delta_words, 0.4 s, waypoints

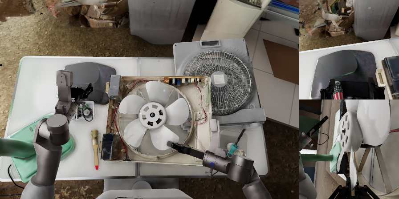R 109 817 75, -86 39 35, 44 90 8, 6. L -255 810 313, 6 58 81, 99 4 -10, 70. Camera 979, 4 95 30, 100 -4 0

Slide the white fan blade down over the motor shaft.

R right 1 down 6 tipaway 0 close 6
